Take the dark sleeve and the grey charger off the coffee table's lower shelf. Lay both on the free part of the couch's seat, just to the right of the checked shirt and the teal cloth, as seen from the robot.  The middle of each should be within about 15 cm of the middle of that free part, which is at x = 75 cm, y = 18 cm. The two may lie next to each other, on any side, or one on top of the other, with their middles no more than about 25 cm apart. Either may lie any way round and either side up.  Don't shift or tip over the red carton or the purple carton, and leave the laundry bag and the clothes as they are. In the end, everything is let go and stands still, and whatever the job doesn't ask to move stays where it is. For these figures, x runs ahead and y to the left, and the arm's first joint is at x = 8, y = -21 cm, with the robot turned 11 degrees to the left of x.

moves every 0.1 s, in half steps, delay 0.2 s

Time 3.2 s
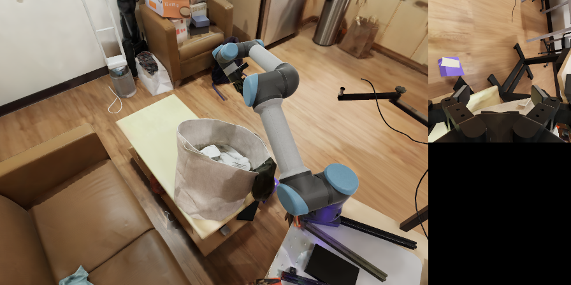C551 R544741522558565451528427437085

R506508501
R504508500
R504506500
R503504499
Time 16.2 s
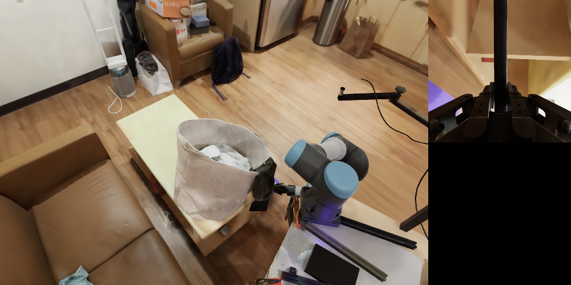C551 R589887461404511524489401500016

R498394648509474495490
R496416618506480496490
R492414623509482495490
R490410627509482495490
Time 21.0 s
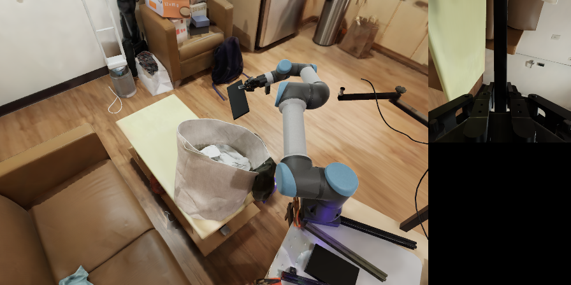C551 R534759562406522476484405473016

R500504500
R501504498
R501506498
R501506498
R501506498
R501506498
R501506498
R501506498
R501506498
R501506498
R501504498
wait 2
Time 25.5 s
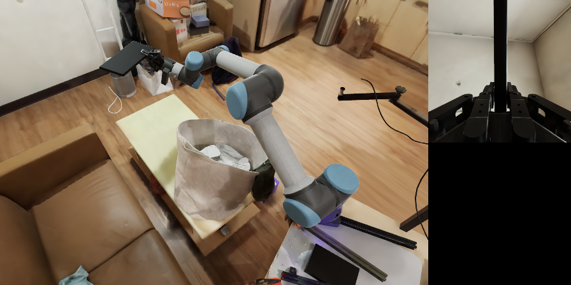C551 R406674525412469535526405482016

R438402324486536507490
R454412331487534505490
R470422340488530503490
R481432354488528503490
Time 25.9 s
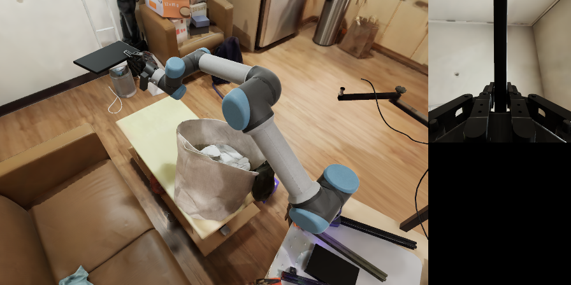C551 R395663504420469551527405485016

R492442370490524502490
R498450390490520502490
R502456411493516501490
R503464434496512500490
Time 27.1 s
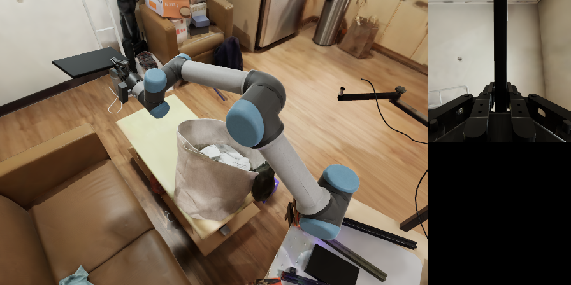C551 R392654477431474567525404488016

R501490498
R500494500
hold
hold
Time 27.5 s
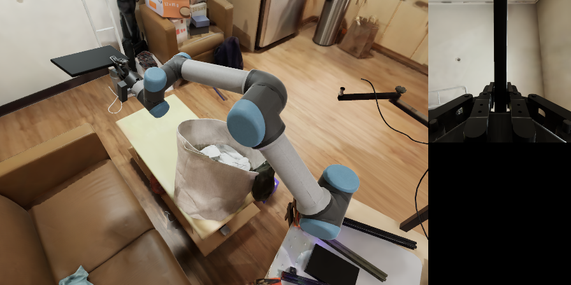C551 R392652477431473567526404488016

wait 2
R492518492500498500490
R475562472501494498490
R448632434499490497490
R424722384497484492490
R433704394497486492490
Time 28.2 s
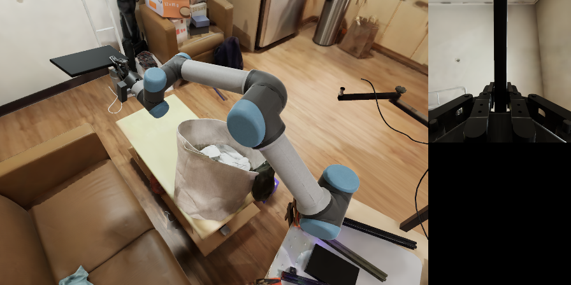C551 R391653475431472567526404488016

R426772350496482489490
R448714381495488491490
R447786328494482489490
R465728362495486491490
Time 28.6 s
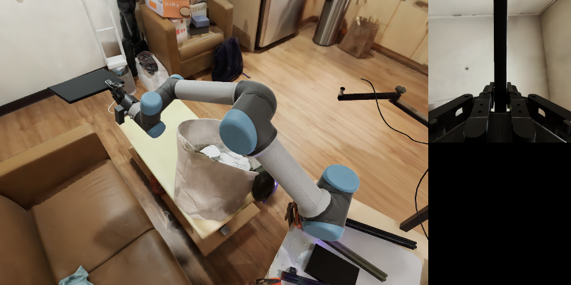C551 R384672464427474563525404490016

R477678394497490492490
R486744343496484489490
R493698372497488492490
R509794296497480488490
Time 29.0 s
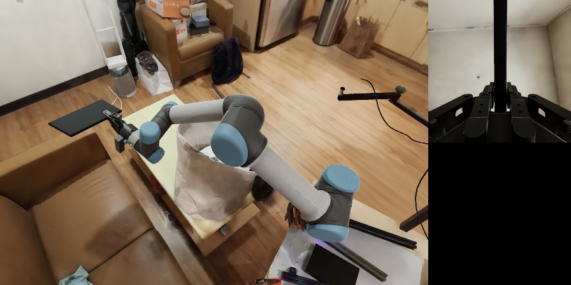C551 R377700447422478559523403493016

R514740334498484490490
R515688371497488492490
R544750316497482488490
R540700354498486490490
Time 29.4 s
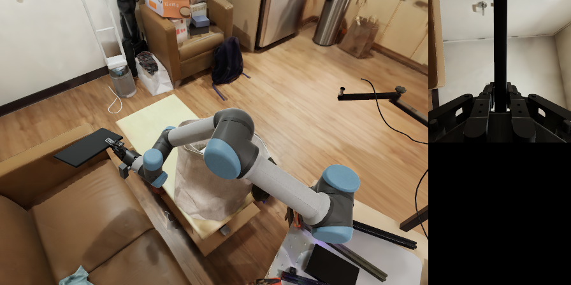C551 R376728426417481553519402495016

R536662383497490492490
R573728324499484488490
R564684360498488490490
R616762291499480487490
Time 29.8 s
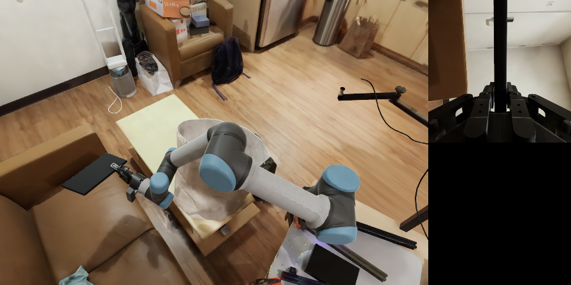C551 R380750409414484548517401497016

R600710332499484488490
R582662372500488491490
R624698338499482488490
R603656375500486491490
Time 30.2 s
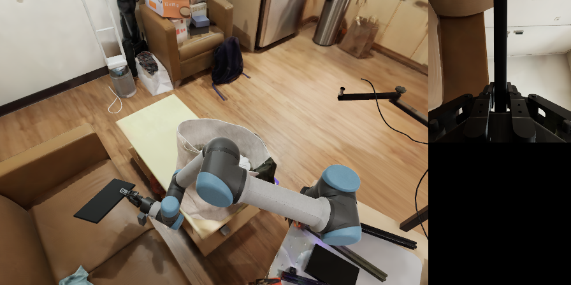C551 R389775388410487542513401498016

R658706329499480487490
R631664365500486489490
R675690341501482487490
R640644380500486491490
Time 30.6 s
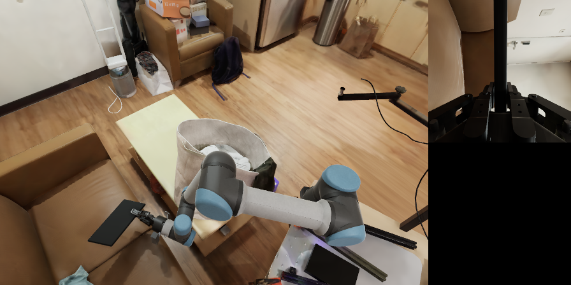C551 R401794371407491536510400499016

R672656368500484489490
R634618404500488491490
R653622401500486489490
R651610411500486489490
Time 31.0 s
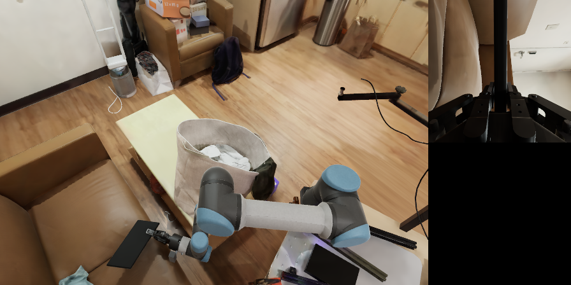C551 R418812355405494530506400500016

R633594425501488492490
R600568448501492494490
R566546468500496496490
R542530484
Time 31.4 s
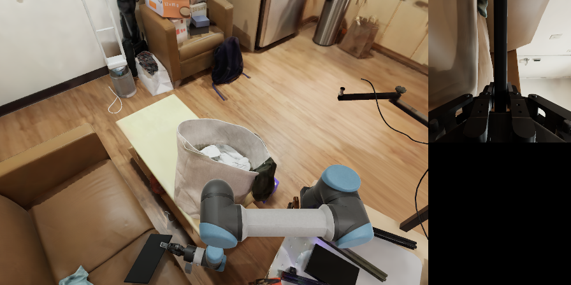C551 R434824344403497525503400500016

R527520492
R521516498
R516514498
R513512499
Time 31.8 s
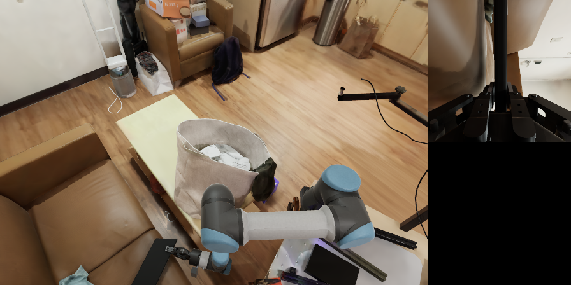C551 R439828341403497524503400500016

R511508500
R506504501
hold
hold
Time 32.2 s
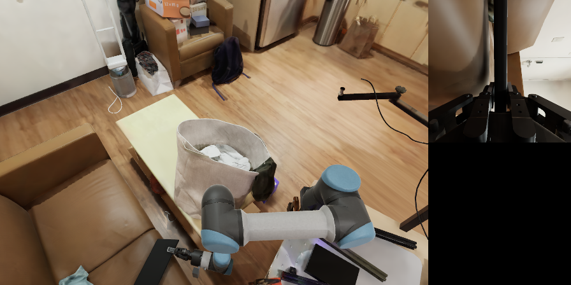C551 R441829341403498524502400500016

R497498501
R496498500
R496498500
R496498500
R496498500
R496498500
R496498500
R496498500
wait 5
R500500500
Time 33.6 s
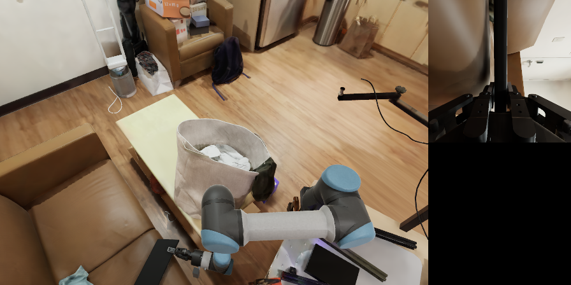C551 R441829341403498524502400500016

R500502500
R500504500
R500506500
R502508501
R502512501
R504514500
R504514500
R506512501
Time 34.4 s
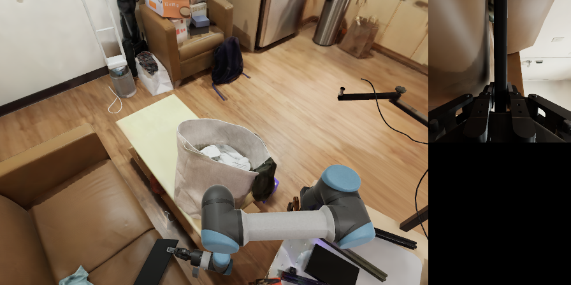C551 R440829341403498524502400500016

R506514501
R506514501
R506514501
R504514500
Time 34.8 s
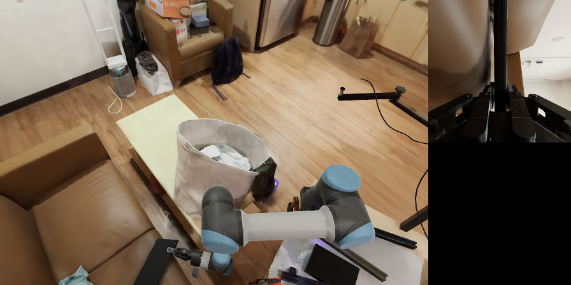C551 R440830341403498524502400500016

R504516500
R504516500
R506516501
R506516501
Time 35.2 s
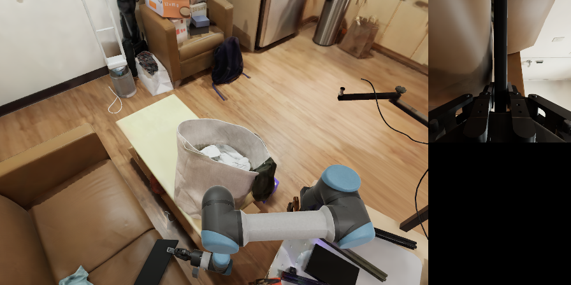C551 R440831341403498524502400500016

R507514499
R507514499
R507514499
R507516499
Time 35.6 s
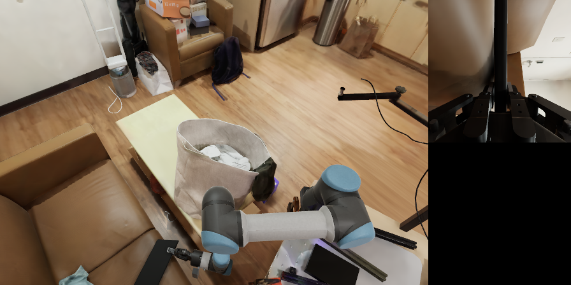C551 R440832341403498524502400500016

R500500500
hold
hold
hold
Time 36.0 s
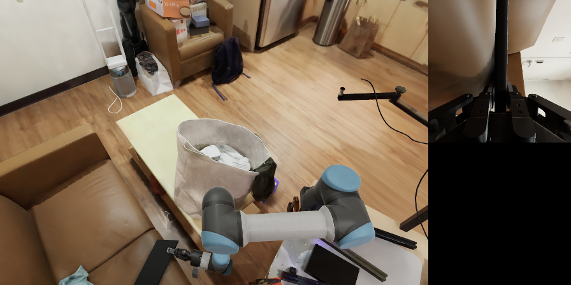C551 R440832341403498524502400500016

hold
hold
hold
hold
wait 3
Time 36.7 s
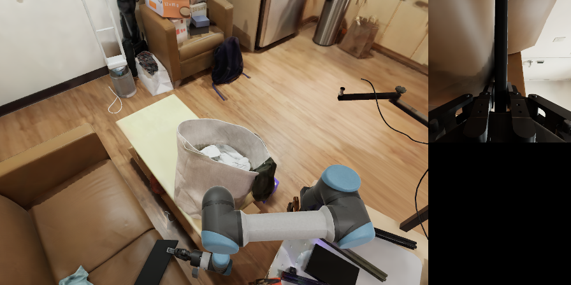C551 R440832341403498524502400500016

R500504500499500502516
R500506500499500502516
R512508497499500502516
R524510495499500502516
R529510493500500500514
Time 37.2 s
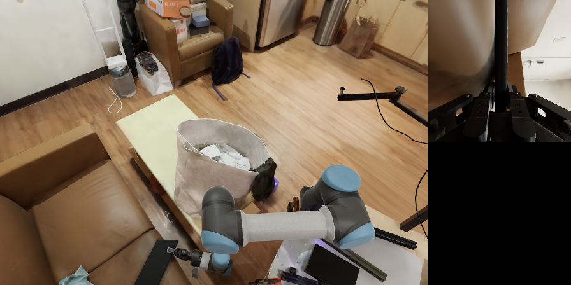C551 R440832341403498524502400500017

R539514491
R544518489
R549520489
R544520489
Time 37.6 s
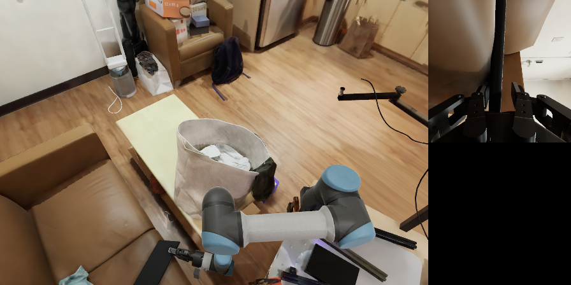C551 R442832341403497524503400500032

R546516490
R548514490
R552512490
R551510489
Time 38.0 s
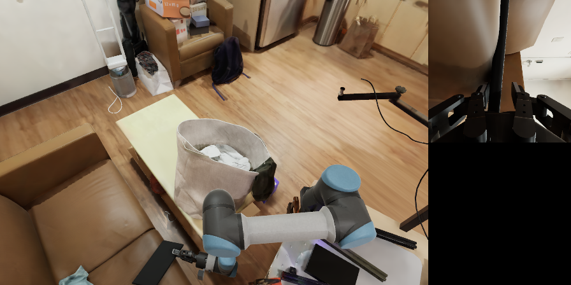C551 R447834339403498524502400500032

R553490488
R556472487
R551432489
R541396492
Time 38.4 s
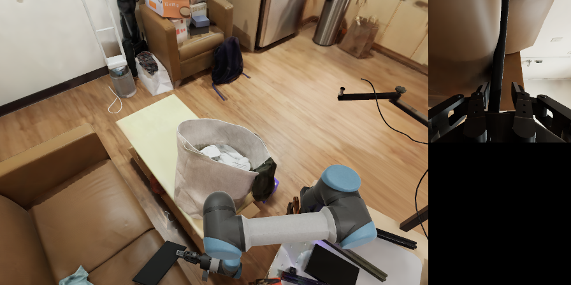C551 R452834338403498524502400500032

R503366499502500516500
R469346506503500534500
R440336513503500547500
R421328516505498559500
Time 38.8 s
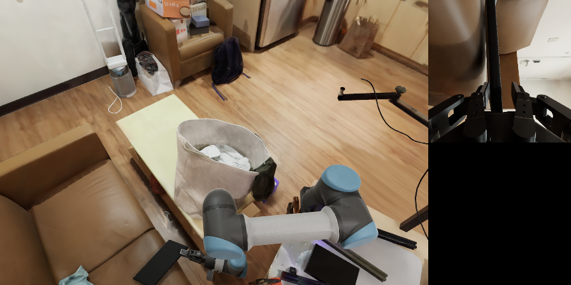C551 R457823337403497524503400500032

R434366515503498547500
R434364517504498550500
R431358518505498553500
R426344520505498557500
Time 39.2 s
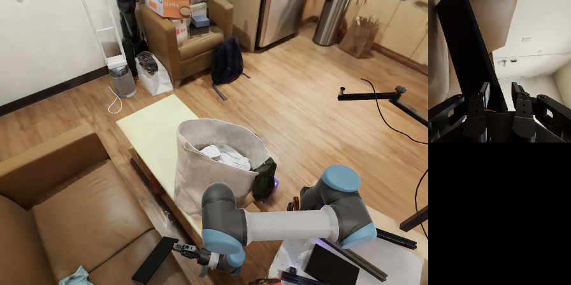C551 R449805339405477523523403499032

R422330523507498564500
R440366517504500550500
R442362518506500551500
R443358521505500553500
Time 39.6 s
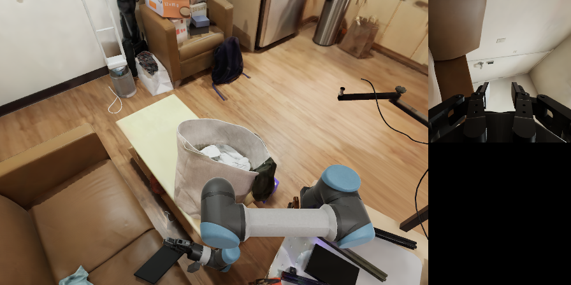C551 R441787341413456521544410497032

R440342522507498558500
R439328524509498563500
R453364518506498551500
R456360520508498552500
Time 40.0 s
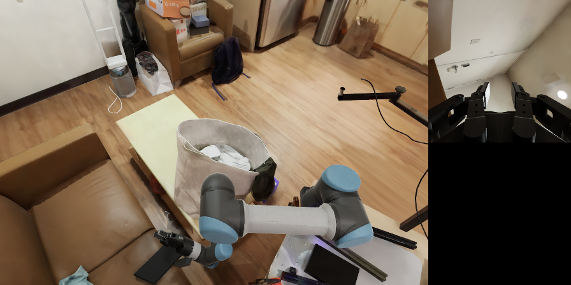C551 R434771343424438520562422495032

R457356523507498553500
R457342527509498559500
R455330533511498564500
R460324537513498565500
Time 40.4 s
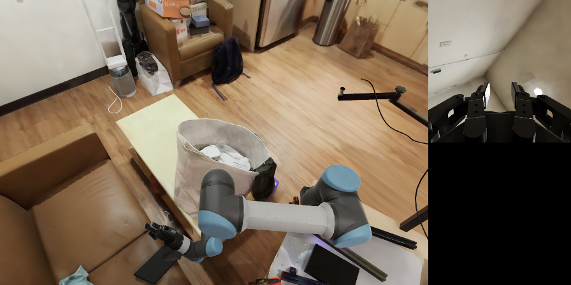C551 R429754345439423517578437494032

R469364530511498551500
R473364532511498551500
R477362538512498551500
R477348542514498557500
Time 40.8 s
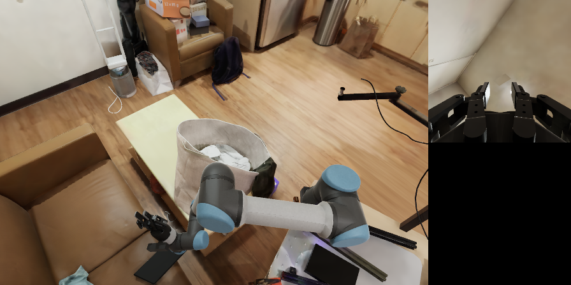C551 R424735349460409513591458492032

R480338550516498562500
R483330554519498565500
R488328558521498566500
R493366545517498551500
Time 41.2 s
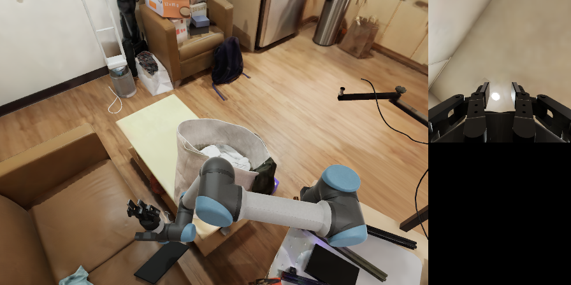C551 R421718354480402508597480491032

R497366547517498551500
R501362548519498552500
R503348554520498555500
R509334559522498560500
